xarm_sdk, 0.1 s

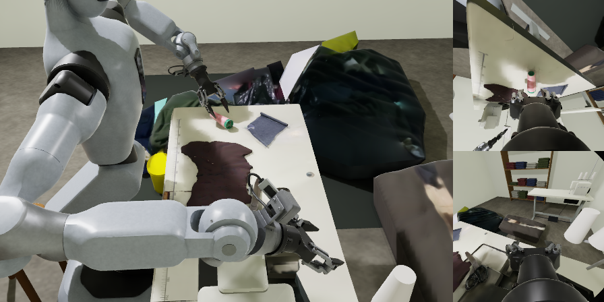R 537 -457 213, 74 29 -60, 36 -93 -1, 90. L 332 285 45, 45 -62 -64, 81 59 1, 60. Camera 305 -954 894, 3 77 -64, 100 -4 0
right.set_servo_cartesian([537.0, -456.8, 212.7, -178.9, -53.1, 20.1])
right.set_gripper_position(850)
left.set_servo_cartesian([332.4, 284.7, 44.9, 179.2, 50.2, 125.2])
left.set_gripper_position(571)

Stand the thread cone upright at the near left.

left.set_servo_cartesian([332.4, 280.5, 28.1, 179.8, 49.9, 125.7])
left.set_gripper_position(507)
